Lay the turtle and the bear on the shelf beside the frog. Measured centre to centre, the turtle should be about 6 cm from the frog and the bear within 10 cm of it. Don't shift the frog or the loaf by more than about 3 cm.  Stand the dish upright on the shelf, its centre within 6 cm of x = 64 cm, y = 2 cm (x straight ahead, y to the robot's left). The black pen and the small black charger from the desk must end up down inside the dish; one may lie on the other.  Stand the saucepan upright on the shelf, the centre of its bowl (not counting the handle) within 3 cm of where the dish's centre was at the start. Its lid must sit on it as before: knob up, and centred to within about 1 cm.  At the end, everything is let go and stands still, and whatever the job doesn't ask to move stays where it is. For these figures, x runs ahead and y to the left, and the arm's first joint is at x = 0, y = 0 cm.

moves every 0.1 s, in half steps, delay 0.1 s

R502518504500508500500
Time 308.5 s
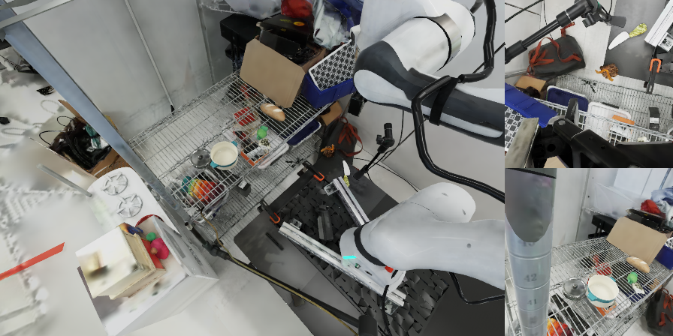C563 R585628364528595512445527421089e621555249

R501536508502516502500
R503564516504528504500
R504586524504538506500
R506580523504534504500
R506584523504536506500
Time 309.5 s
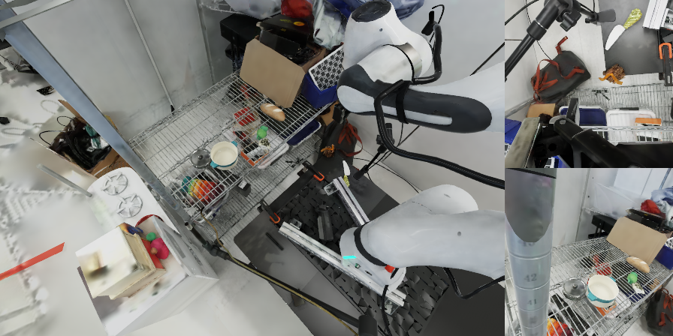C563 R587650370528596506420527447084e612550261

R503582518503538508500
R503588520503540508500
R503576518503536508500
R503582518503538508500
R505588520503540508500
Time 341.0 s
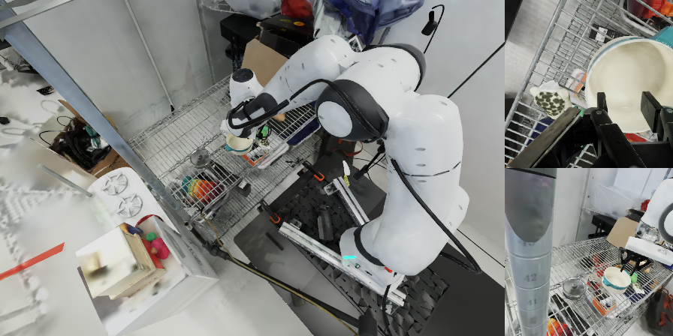C563 R492712395498600505403496524039e557576324

R439506508507490492504
R433518515507490492500
R418526520509490491500
R428528521507492490500
R421532518509492491505
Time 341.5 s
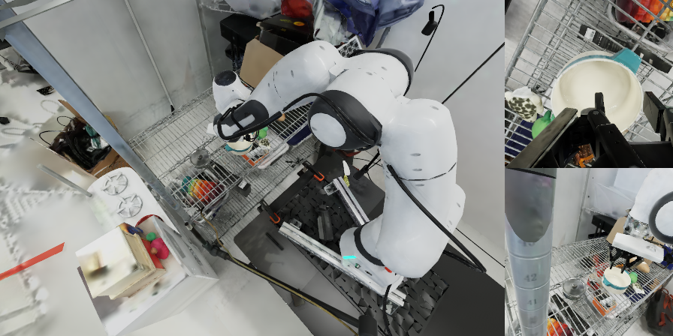C563 R480711392498600508402496519043e552578321

R416532520509492493505
R406532521509492493500
R424530521509494493500
R422530523509494493500
R424530523509492493500
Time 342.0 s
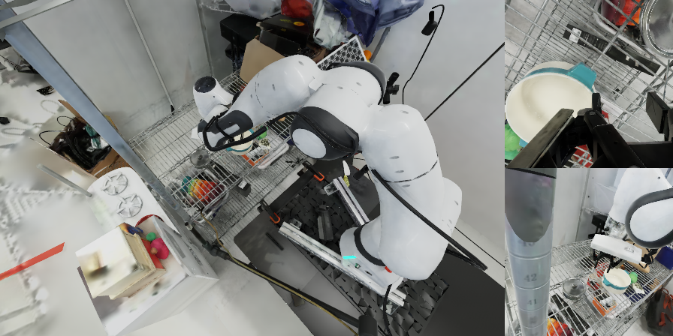C563 R465714391498599511401496516048e545586321

R426530523509492491500
R432528521509494493500
R446526520509496493500
R456526521507496492507
R464524522507496492507
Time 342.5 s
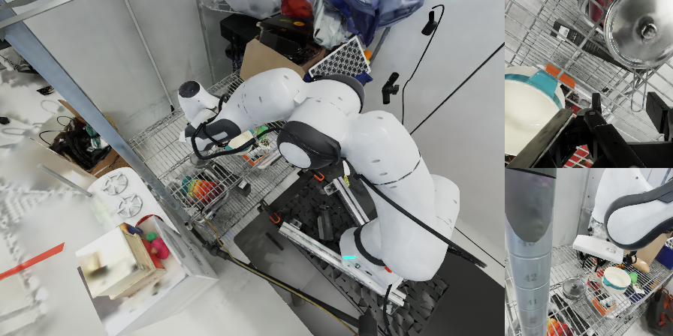C563 R454716391498599513401497512050e540593321

R468522522507496492505
R473520520507496492500
R477520518507496492500
R477520516507498492500
R479520517507498492500
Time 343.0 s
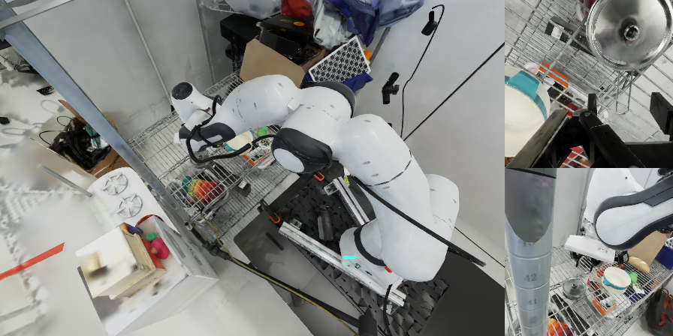C563 R450716392499599514401497511056e537597321

R481520515507498492500
R487520515504498494500
R493518516504498494500
R497518516504498494500
R499516514505498492500
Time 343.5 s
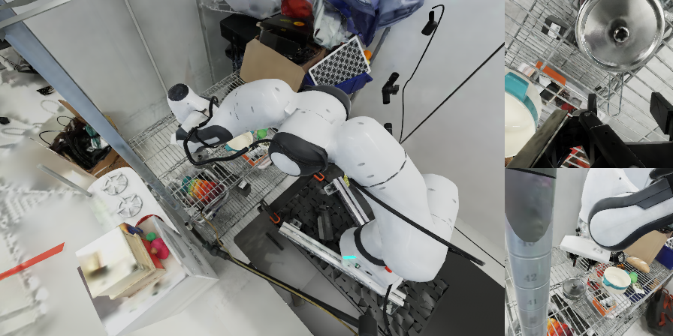C563 R447717392498599515401497511056e536600321

R501516514505498492500
R501516514505498492500
R499514512504498494500
R497510508
R496504506
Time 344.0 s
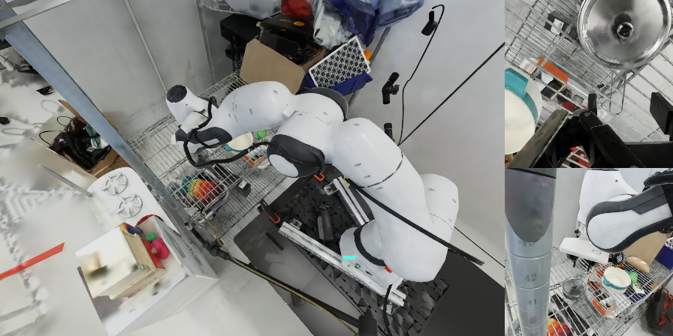C563 R448719394501599517400500509056e535602321

hold
R500496500
R502496500
R504498498
R504498496
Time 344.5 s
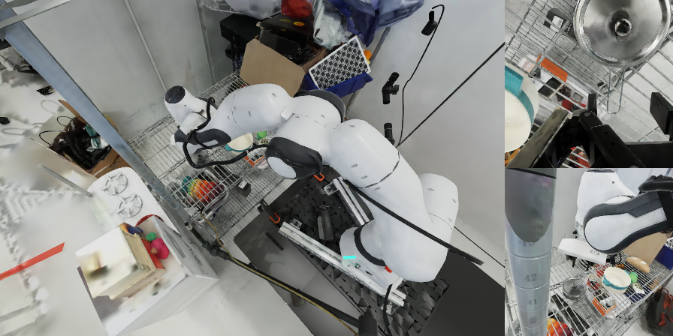C563 R447719394502598518400500509056e534604321

R504498496
R502498496
R502498496
R502498496
R502498496
R504522504506502500500
R503544514514502499500
R500568524522502500500
R494588530528502500500
R490574523522500502500
R487564517514500503500
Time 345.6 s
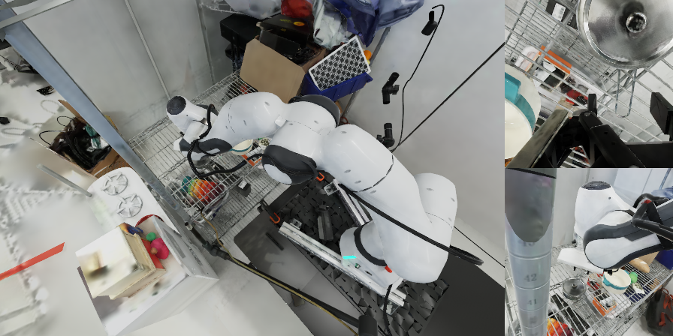C563 R449729396505596527401502512056e532608319

R483550515508498505500
R481534519506498506500
R481526519506498506500
R481520515504498506500
R481516513504498506500
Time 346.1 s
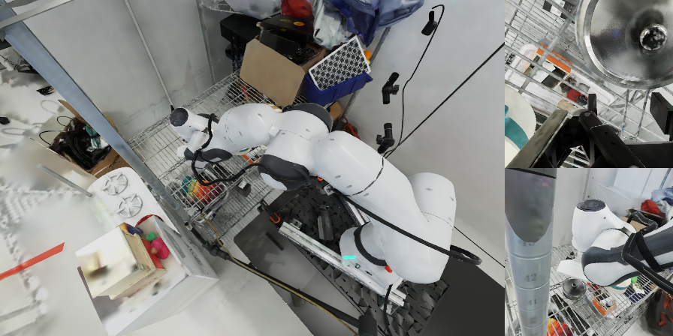C563 R450735397506596529401502512056e530613319

R481512513504498506500
R481510511504498506500
R483510511504498504500
R483510511504498504500
R485510509502498504460
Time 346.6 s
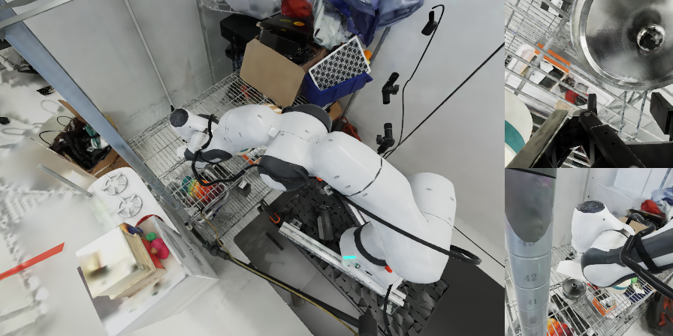C563 R448735397505595530401501512056e530614319

R489508507502498502460
R494504506502498502460
R498500504500500502460
R500498502500500500466
R502496500498500500475
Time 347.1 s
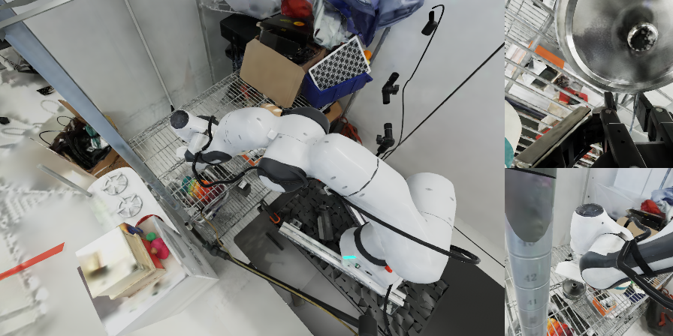C563 R447736399503595531401499511020e530616319

R502496498498500500480
R502496498498500500480
R502496496498500500480
R502496496
R500496496
R500496496
R500496496
R506484496
R512470497
R518452499
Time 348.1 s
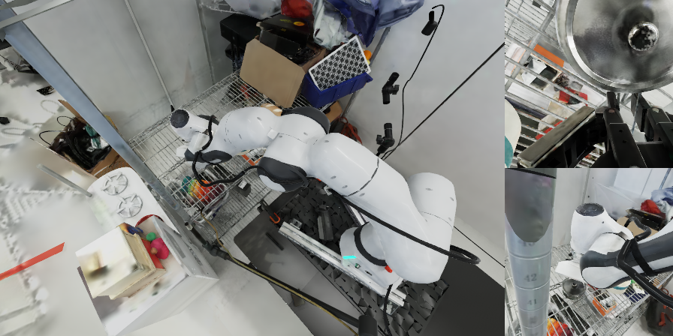C563 R447735399502595531401499512020e530615319

R526438496
R529450492
R527466490
R523484486
R521496485
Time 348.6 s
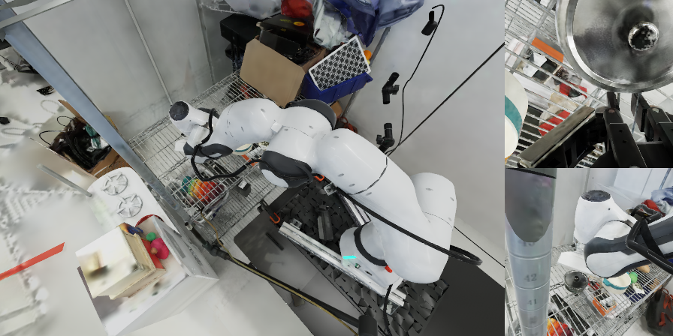C563 R448728401502595531401498512020e531610319

R517500487
R515500489
R511496493
R506494494
R502494498
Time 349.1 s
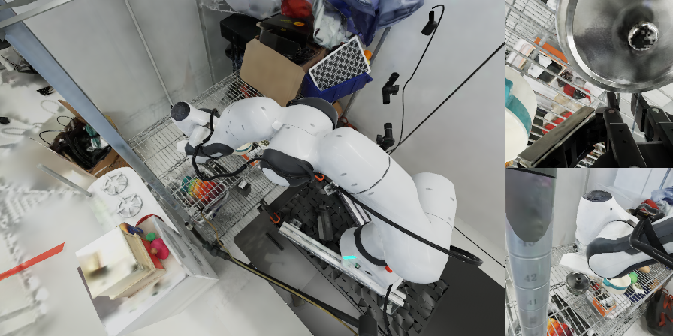C563 R450728399503595530401500512020e532608319

R500498498
hold
hold
R498502502
R498502504
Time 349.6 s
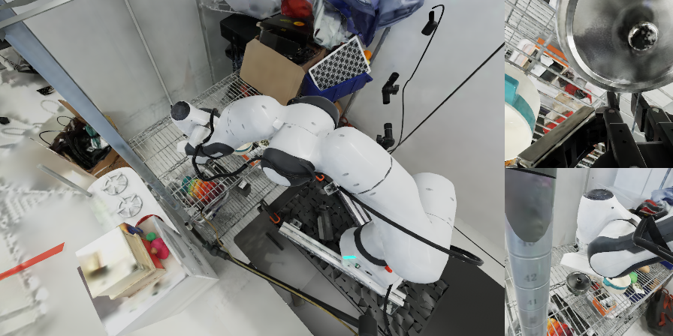C563 R450728398503595530401500511020e532607319

R498502506
R498502506
R498502506
R498502506
R498504502502492500490
R496506498502482500490
R497512492502468500490
R499514484500456500490
R501514480498450500490
R504512476496446500490
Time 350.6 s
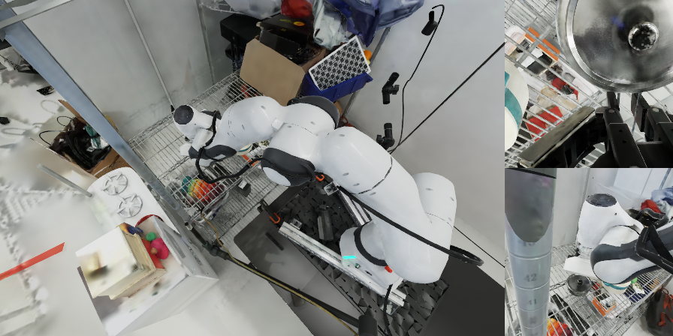C563 R448730398497595532400500492020e533606319

R506506476496446500490
R506502476496444500490
R508500476496444498490
R510500479496444498490
R509500481496448500490
